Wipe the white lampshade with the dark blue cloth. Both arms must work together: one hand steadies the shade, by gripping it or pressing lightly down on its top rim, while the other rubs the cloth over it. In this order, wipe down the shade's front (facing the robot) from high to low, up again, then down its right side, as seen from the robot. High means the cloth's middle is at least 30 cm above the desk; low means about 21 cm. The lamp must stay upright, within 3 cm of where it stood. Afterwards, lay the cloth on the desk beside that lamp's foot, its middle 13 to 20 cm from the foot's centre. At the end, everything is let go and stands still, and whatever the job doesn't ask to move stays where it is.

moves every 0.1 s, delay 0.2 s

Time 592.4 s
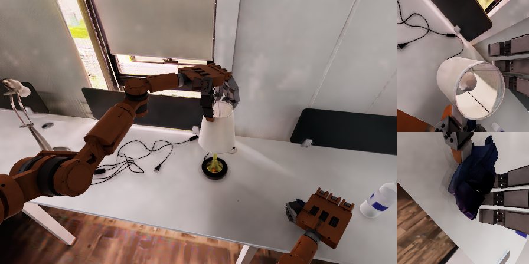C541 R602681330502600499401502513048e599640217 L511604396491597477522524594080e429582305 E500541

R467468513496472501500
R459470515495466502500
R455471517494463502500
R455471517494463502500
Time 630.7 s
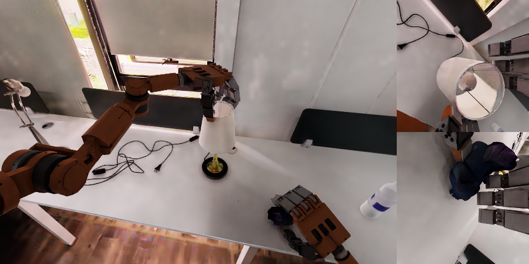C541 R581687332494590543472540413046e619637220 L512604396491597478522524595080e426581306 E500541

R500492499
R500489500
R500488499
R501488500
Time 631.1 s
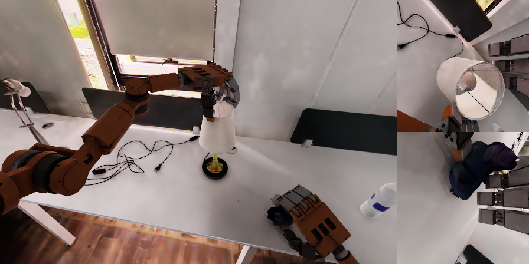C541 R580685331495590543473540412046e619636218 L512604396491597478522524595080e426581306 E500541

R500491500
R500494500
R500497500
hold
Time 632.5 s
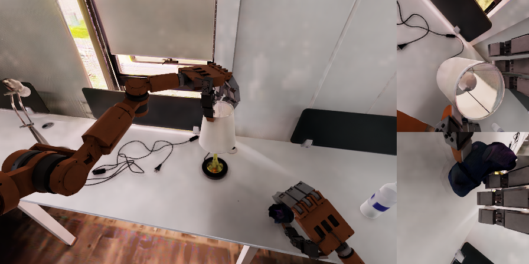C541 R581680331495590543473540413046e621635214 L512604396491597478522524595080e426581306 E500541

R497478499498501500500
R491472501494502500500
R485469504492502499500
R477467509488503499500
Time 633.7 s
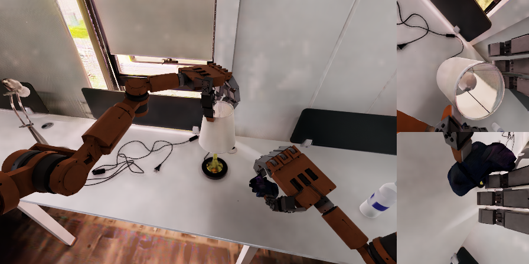C541 R554643344502596529468528409046e627633215 L511604396491597478522524595080e426581306 E500541

R471475511526492496500
R472474512527493496500
R472473513527493496500
R471473512527492496500
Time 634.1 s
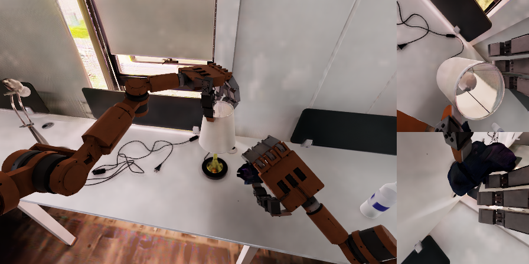C541 R544634348503580559479559422046e613638220 L512604396491597478522524594080e426581306 E500541

R471473512527492496500
R472474513526492496500
R472473513527493495500
R475476511524494496500
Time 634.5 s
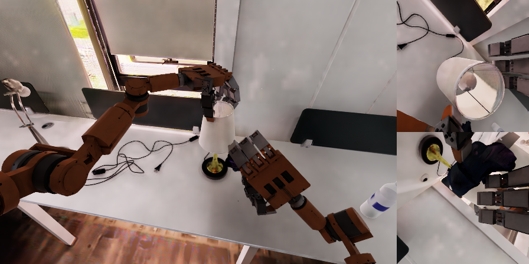C541 R533623354500551586491585449046e605640236 L512604396491597478522524594080e426581306 E500541

R478479509520494497500
R485486507514496497500
R490490504509497498500
R495496502504498499500
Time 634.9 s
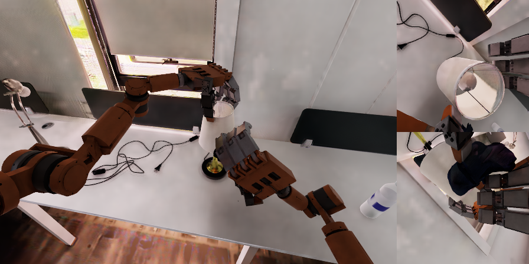C541 R525615358495524597499597476046e601639252 L511604396491597478522524594080e426581306 E500541

hold
hold
hold
hold
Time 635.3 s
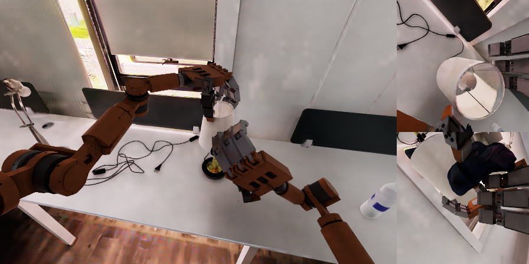C541 R523614358493521598500598479046e600638256 L512604396491597478522524594080e426581306 E500541

R501498502
R501496505
R500495511
R500495515
R500498515
R500502515
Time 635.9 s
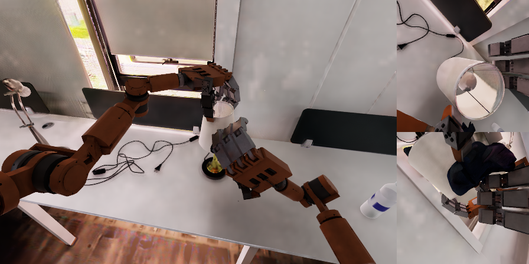C541 R524613363493521598500598479046e600637260 L512604396491597478522524594080e426581306 E500541

R500508513
R499512511
R499512507
R499510505
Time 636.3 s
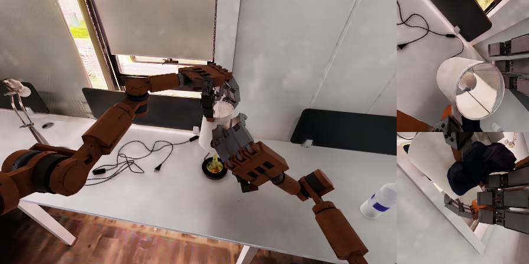C541 R524616368494521598500598479046e599635265 L512604396491597478522524594080e426581306 E500541

R499507504
R500504502
R500502501
hold
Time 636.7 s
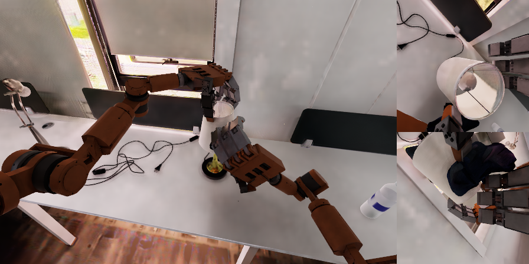C541 R524619369494521598500598479046e598634268 L512604396491597478522524594080e426581306 E500541

hold
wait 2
R500500501
R500500502
R500500503
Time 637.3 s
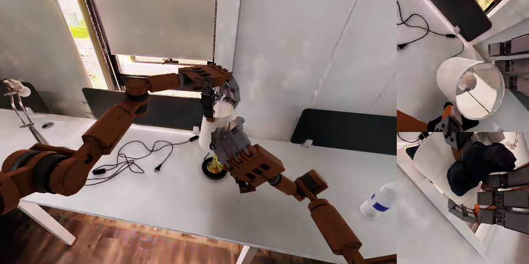C541 R524619370493521598500598479046e597633268 L512604396491597478522524594080e426581306 E500541

R500501504
R500501503
R499500502
hold
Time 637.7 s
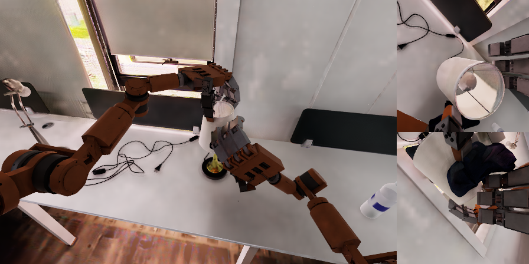C541 R524620371493521598500598479046e597633269 L512604396491597478522524594080e426581306 E500541

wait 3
R500499501
R500497501
R500494501
R500493502
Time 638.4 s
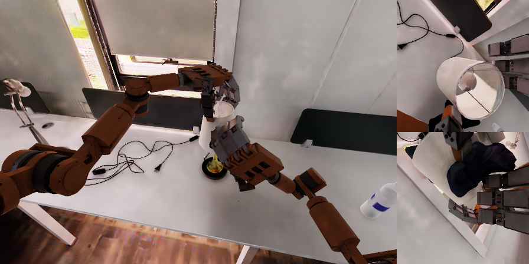C541 R523619371493521597500598479046e597633270 L512604396491597478522524594080e426581306 E500541

R500498501
R500502500
R500511499500500499500
R501518498
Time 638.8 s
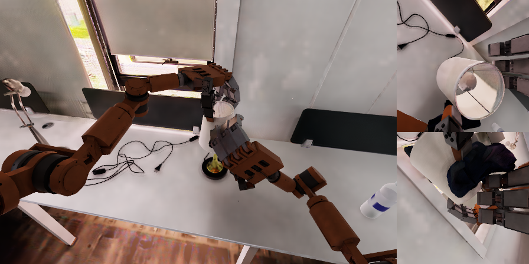C541 R523618371493521597500598479046e597632270 L512604396491597478522524594080e426581306 E500541

R500524497500499498500
R500527497500499497500
R500527497500499497500
R500527497500500497500
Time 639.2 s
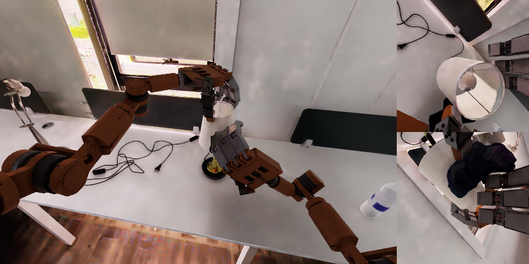C541 R523627370493521598503598480046e597632272 L512604396491597478522524594080e426581306 E500541

R500527497500500497500
R500527496500499497500
R500523497500499497500
R500519497
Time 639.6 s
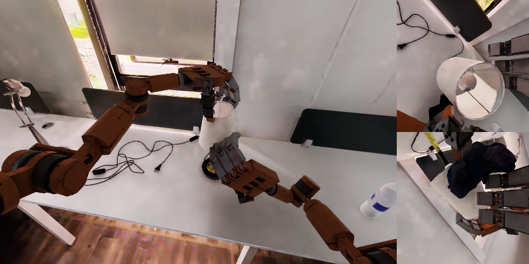C541 R524639369494521598507598480046e596630275 L512604396491597478522524594080e426581306 E500541

R500513498500499499500
R499508499
R499503500
hold
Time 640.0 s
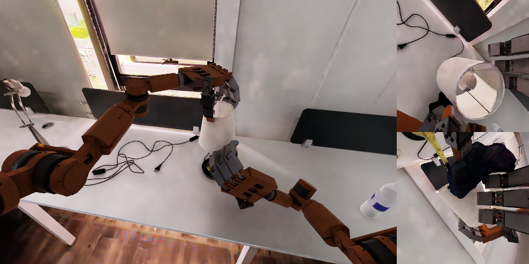C541 R524645368493521598510597480046e595627280 L512604396491597478522524594080e426581306 E500541

hold
hold
hold
hold
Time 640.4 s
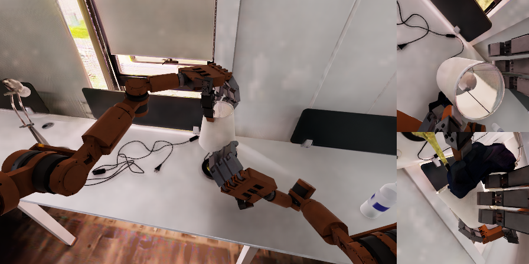C541 R524645368493521598510597480046e594627280 L512604396491597478522524594080e426581306 E500541

R500497501
R501494501
R501487502
R500483503500501501500
R500478504500501503500
R501474505500501503500
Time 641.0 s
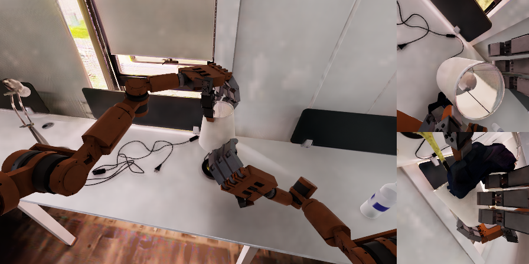C541 R523641368493521597509597479046e596629277 L512604396491597478522524594080e426581306 E500541

R501472505500501503500
R501472505
R500471506500501503500
R500471506500502503500
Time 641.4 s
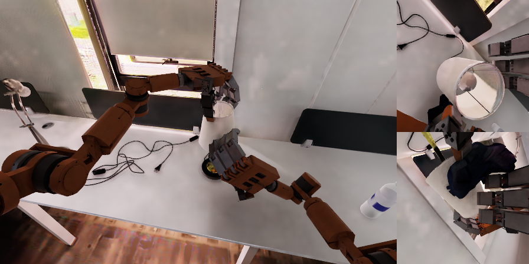C541 R523630370492521597505598479046e597631273 L511604396491597478522524595080e426581306 E500541

R501474505500501503500
R501478504
R500484503500501501500
R500489502
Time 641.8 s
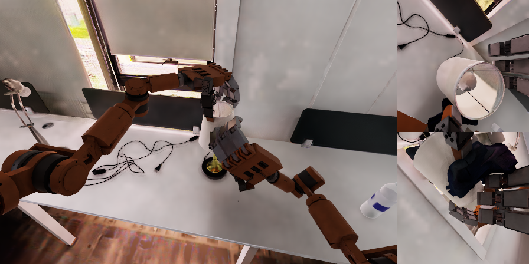C541 R523619372492522597501598478046e597632272 L511604396491597478522524595080e426581306 E500541

R500496501
hold
hold
hold
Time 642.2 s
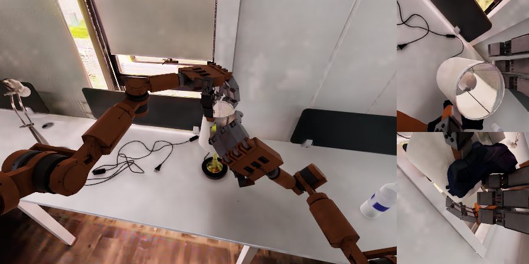C541 R523616373493521597501598479046e597632271 L511604396491597478522524595080e426581306 E500541

R501499498500500502500
R501499495
R504498490498499507500
R506497486495498511500
